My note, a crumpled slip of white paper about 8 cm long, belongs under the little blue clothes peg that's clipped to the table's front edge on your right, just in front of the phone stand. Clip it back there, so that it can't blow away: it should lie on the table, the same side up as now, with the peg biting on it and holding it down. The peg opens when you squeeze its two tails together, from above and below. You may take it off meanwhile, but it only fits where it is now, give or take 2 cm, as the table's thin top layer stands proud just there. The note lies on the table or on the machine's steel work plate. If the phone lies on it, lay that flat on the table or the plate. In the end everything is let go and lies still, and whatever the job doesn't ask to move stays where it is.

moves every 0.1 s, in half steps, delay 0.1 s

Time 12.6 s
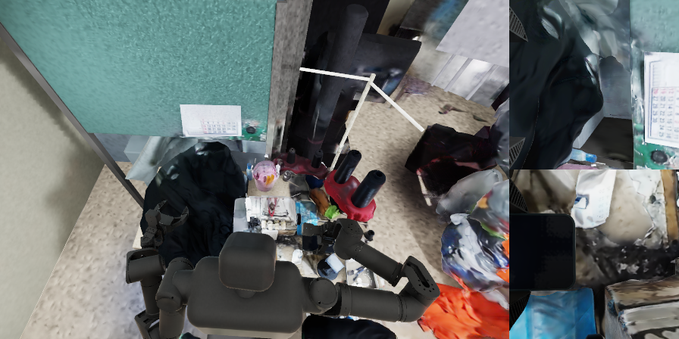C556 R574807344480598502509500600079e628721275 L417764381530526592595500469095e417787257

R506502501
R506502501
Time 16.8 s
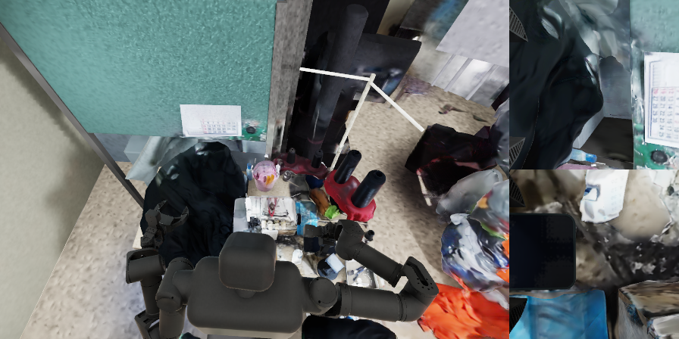C556 R577812345481598502509500600089e628721275 L417764381530526592595500469095e417787257

R490466502
R482458501
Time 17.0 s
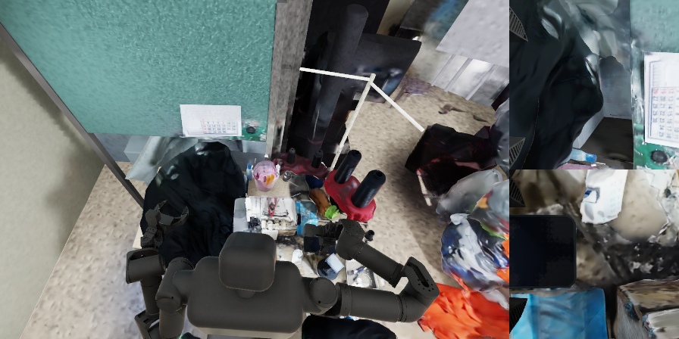C556 R576808345481598502510500600089e628721275 L417764381530526592595500469095e417787257

R488474500
R496492501
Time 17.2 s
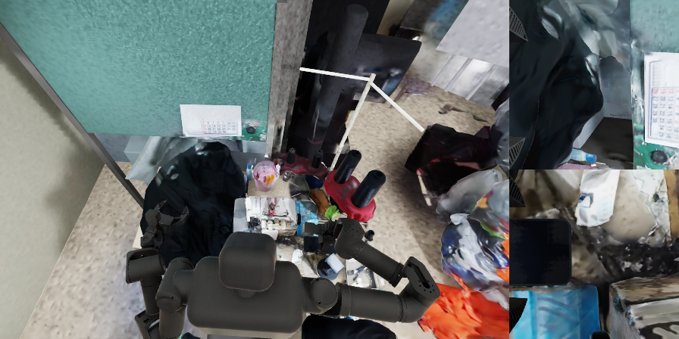C556 R575805345481598502509499600089e628721275 L417764381530526592595500469095e417787257

hold
hold
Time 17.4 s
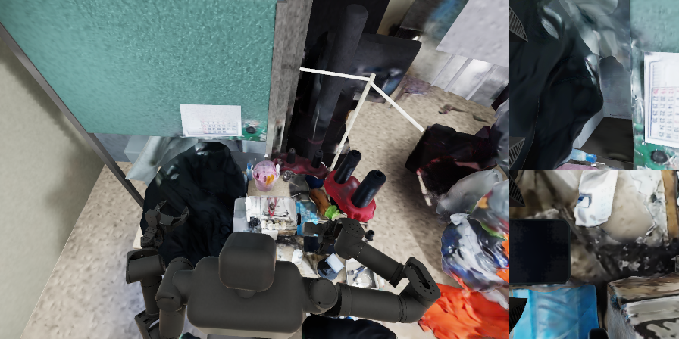C556 R575805345481598502509499600089e628721275 L417764381530526592595500469095e417787257

hold
R488496492498488502500
R481494483498476502500
R485496484498480502500
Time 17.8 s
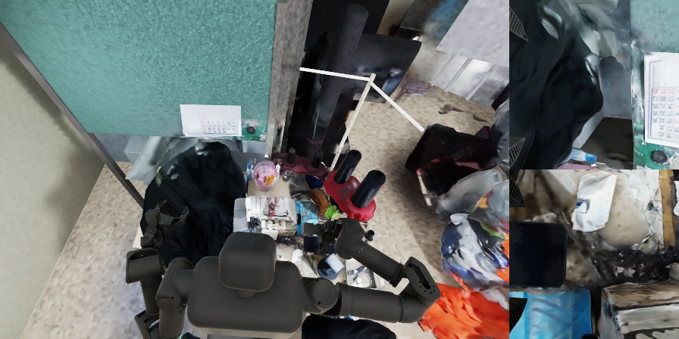C556 R573804344480598500501500600089e628721274 L417764381530526592595500469095e417787257

R483498483498478502500
R481496483498474502500
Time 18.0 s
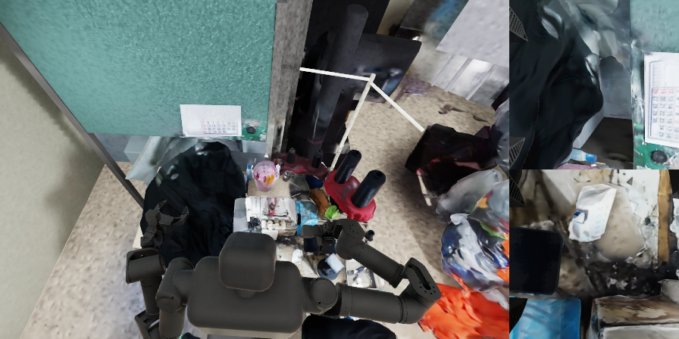C556 R571804342479598498493500600089e627721274 L417764381530526592595500469095e417787257

R485498484498480502500
R486498486498480500500
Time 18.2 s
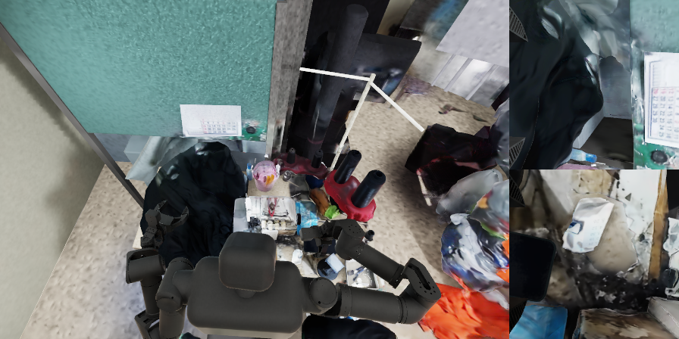C556 R569804340478597496484501599089e627721274 L417764381530526592595500469095e417787257

R483496483498474500500
R482496487498478502500
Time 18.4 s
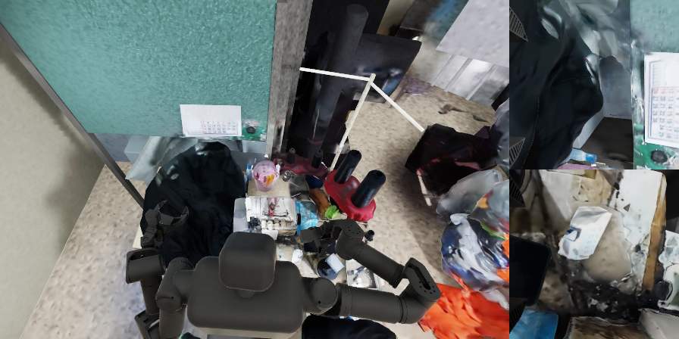C556 R567803338478597493475502597089e628721274 L417764381530526592595500469095e417787257

R484496487498478502500
R481496483498474502500
